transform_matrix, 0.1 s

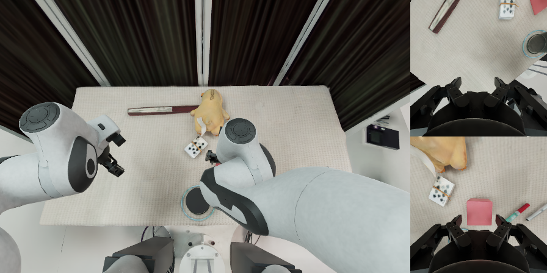R 396 -58 83, 1 0 -100, -14 -99 0, 85. L 360 317 173, 0 0 -100, -65 -76 0, 85. Camera 207 16 848, 36 1 -93, 6 -100 2
right matrix: 0.990 -0.144 0.005 0.396 -0.144 -0.990 0.002 -0.058 0.005 -0.002 -1.000 0.083; gripper: 0.085
left matrix: 0.756 -0.655 0.004 0.360 -0.655 -0.756 -0.002 0.317 0.004 -0.001 -1.000 0.173; gripper: 0.085

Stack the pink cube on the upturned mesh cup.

right matrix: 0.989 -0.151 0.003 0.401 -0.151 -0.989 -0.001 -0.059 0.003 0.000 -1.000 0.058
left matrix: 0.756 -0.654 0.003 0.360 -0.654 -0.756 -0.002 0.317 0.004 0.000 -1.000 0.173
